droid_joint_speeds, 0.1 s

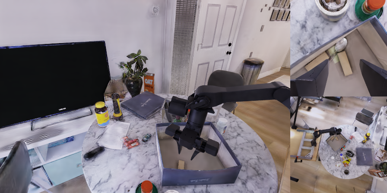R joints 26 118 103 -69 -14 -77, 358 223 153, -2 26 -97, 97 24 4, 43. Camera 181 588 599, 66 -59 -46, -67 -74 -1

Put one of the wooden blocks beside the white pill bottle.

[-0.47, 0.38, -0.04, 0.13, -0.24, -1.21, 0.49]
